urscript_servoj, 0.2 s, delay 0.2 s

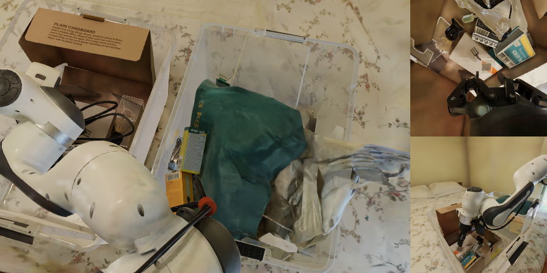R joints 30 54 26 -76 -33 139 26, 537 602 40, 21 17 -96, -66 75 -1, 59. Camera 267 132 958, 32 8 -94, 25 -97 0
servoj([0.5259, 0.9391, 0.4456, -1.3305, -0.5732, 2.4250, 0.4459])
rq_move(84)

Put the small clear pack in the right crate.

servoj([0.5381, 0.9843, 0.4360, -1.2930, -0.5803, 2.4361, 0.4456])
